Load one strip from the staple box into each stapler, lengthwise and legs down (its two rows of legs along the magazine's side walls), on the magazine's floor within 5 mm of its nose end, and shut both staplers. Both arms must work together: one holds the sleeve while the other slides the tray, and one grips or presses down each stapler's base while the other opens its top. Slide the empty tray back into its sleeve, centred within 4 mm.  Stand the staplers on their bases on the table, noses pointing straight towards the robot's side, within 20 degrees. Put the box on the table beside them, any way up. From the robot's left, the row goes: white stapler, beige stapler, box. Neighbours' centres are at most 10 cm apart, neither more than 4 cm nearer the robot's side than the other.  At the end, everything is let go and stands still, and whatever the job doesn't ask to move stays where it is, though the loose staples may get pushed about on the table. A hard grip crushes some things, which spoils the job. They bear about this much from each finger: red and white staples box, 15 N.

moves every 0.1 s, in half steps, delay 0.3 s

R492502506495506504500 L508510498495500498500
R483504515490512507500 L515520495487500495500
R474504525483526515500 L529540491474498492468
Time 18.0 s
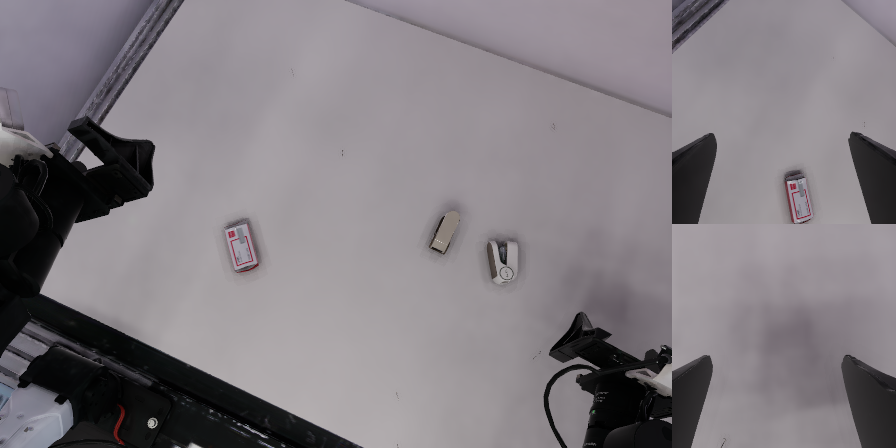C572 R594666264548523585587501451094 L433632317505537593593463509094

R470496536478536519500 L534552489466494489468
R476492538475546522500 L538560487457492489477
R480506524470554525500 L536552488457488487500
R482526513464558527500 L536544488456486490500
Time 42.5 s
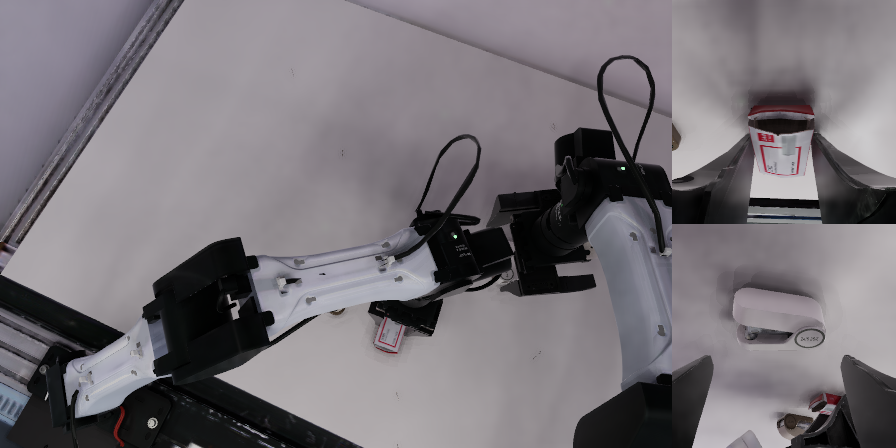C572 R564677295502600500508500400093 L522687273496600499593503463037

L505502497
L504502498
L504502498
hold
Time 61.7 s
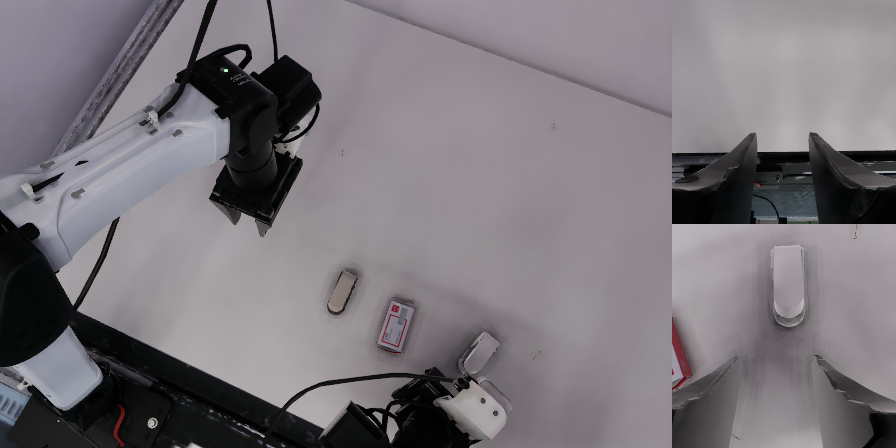C572 R539678250561547564571504430050 L471664306499600499590500457034

R514484498505496482500
R514484496505496482500
R514484496505496482500
R514484496505496482500
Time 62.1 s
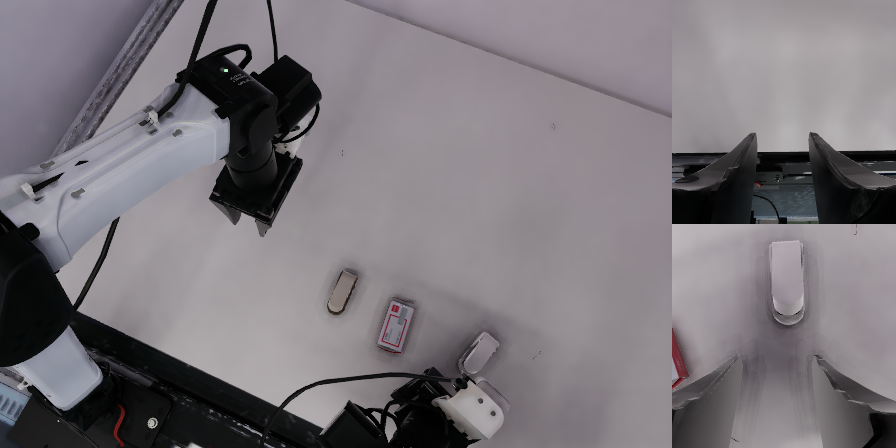C572 R539680250561547564571503429050 L471664306499600499590500457034

R515486495503496483500
R515488495501498484500
R515492495500498487500
R511496495498498492500
R507500497
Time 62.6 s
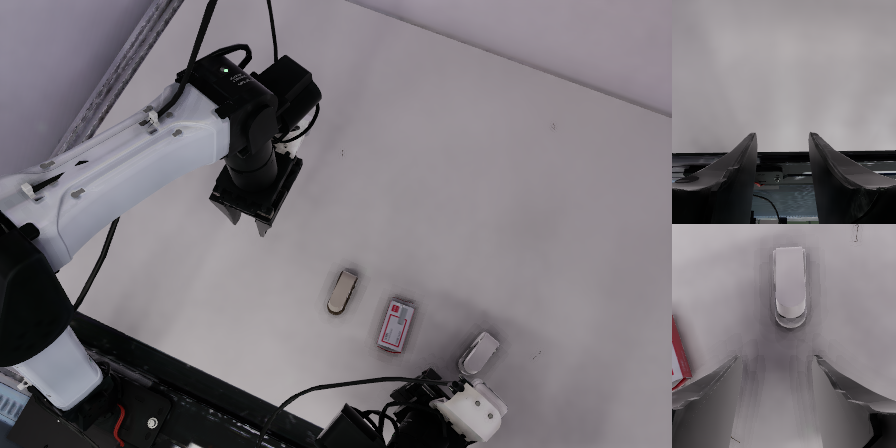C572 R539679250562544565572503430050 L471664306499600499590500457034

hold
hold
R496498502
R496498502
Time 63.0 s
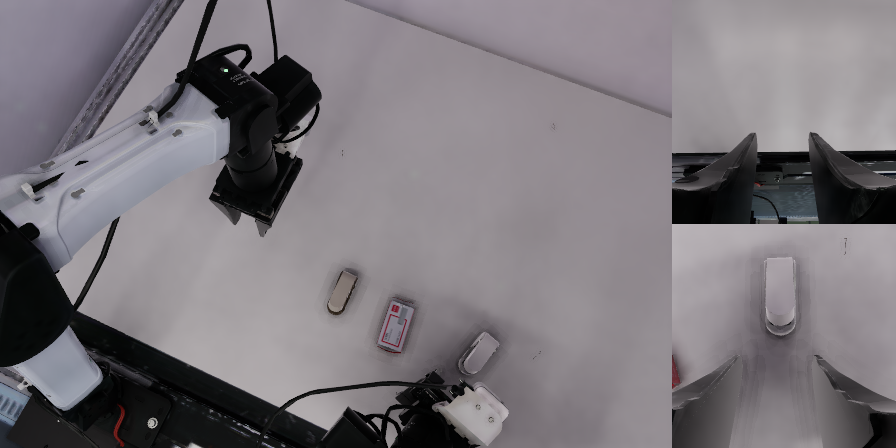C572 R541678249564540566572499431050 L471664306499600499590500457034

R496498502
R496498502
R496498502
R496498502
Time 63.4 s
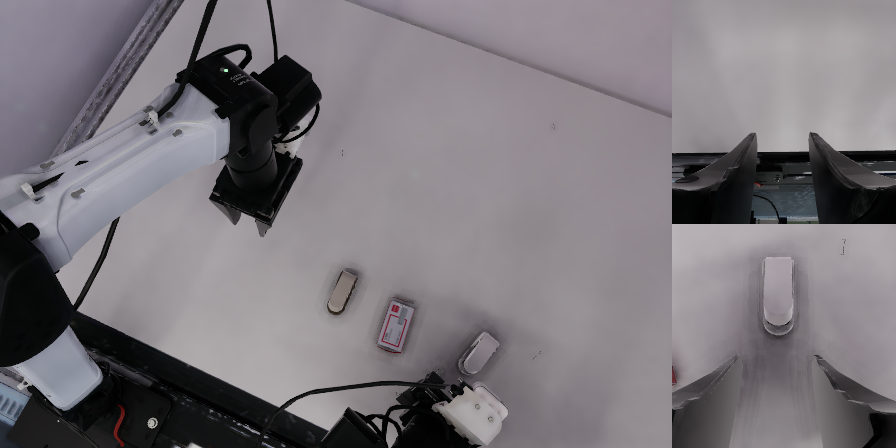C572 R541678249564540566572498431050 L471664306499600499590500457034

hold
hold
hold
hold
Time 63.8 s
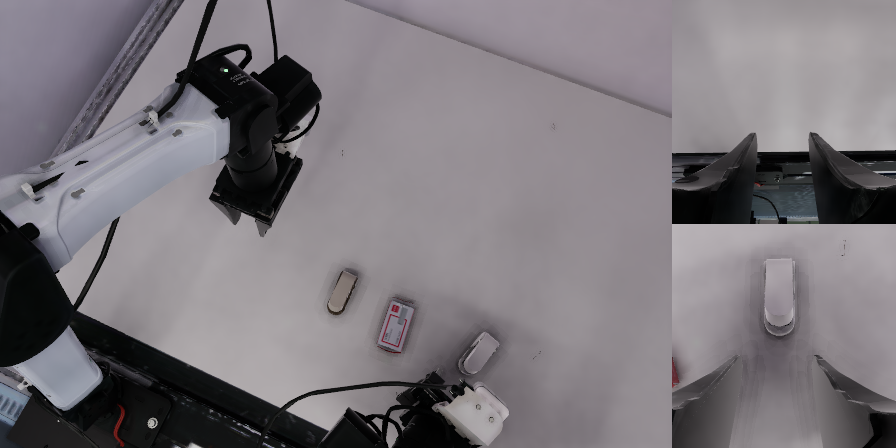C572 R541678249563540566573499431050 L471664306499600499590500457034

R508512507
R518522516
R526532523
R528534527
R514524526
R508518527503498505500
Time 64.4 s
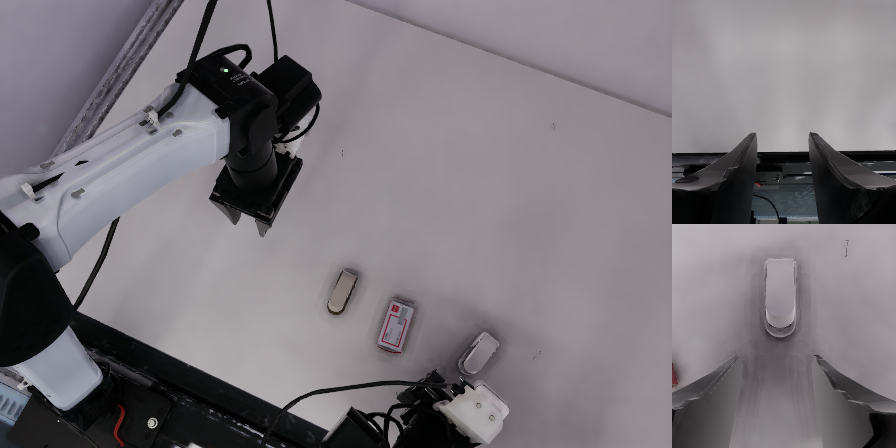C572 R542679250563540566573498431050 L471664306499600499590500457034

R505516526
R511516524
R508514518
R506512517
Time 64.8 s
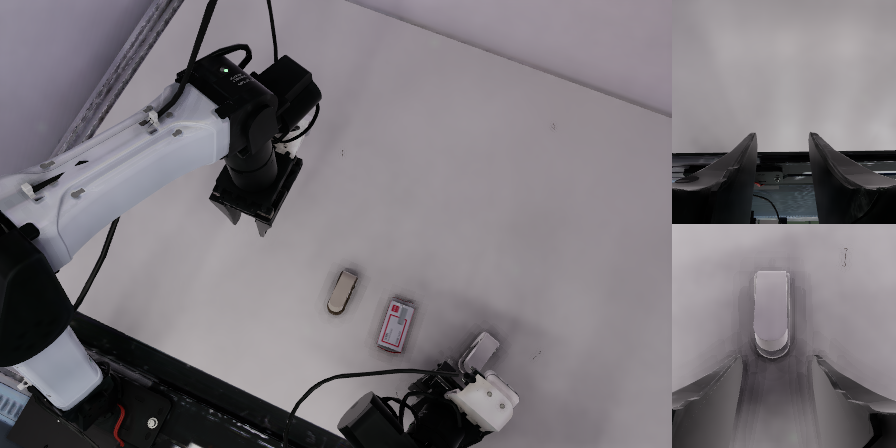C572 R546682253564540566572499431050 L471664306499600499590500457034

R507512515
R509514516
R511514515
R508514512
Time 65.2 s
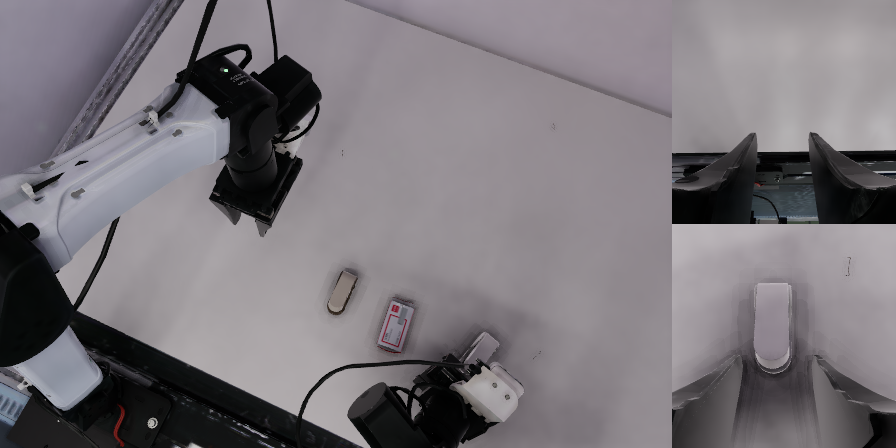C572 R548683255564540566572498431050 L471664306499600499590500457034

R502512508
R500512504
R499512503
R500512500
